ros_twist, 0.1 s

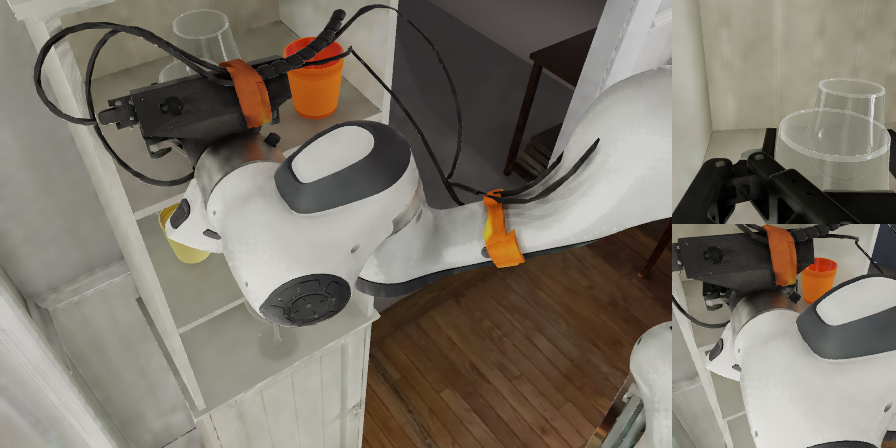R 649 203 591, 92 -39 -5, -39 -92 0, 75. Camera 146 513 981, 45 -50 -74, -74 -67 0

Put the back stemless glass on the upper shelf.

twist: {linear: {x: 0.000, y: 0.000, z: 0.000}, angular: {x: 0.00, y: 0.00, z: 0.00}}
gripper: {position: 0.035}
